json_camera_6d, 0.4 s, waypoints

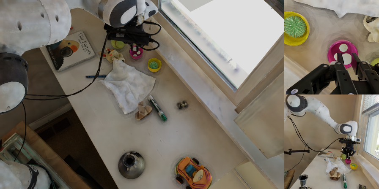R -30 -199 940, 1 45 89, -98 -18 10, 20. Camera 812, -1 -44 -90
{"arm": {"position": [-0.030, -0.199, 0.940], "rotation": [-0.206, 0.875, -0.437, -0.978, -0.180, 0.102], "gripper": 0.020}}

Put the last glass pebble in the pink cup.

{"arm": {"position": [-0.027, -0.196, 0.954], "rotation": [-0.201, 0.879, -0.432, -0.979, -0.174, 0.103], "gripper": 0.006}}
